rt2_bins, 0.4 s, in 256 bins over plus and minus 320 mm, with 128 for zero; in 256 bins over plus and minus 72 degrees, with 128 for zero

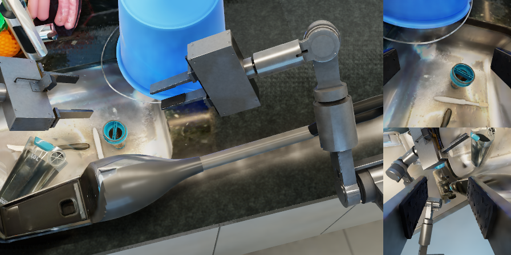R 521 -19 360, 9 92 -38, -38 -32 -87, 38. L 637 155 213, 6 -79 -61, -98 -17 13, 94. Camera 78 32 1266, 37 -9 -92, -24 -97 0

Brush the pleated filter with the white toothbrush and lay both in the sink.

1 128 128 128 128 128 128 152 128 128 128 128 128 128 0
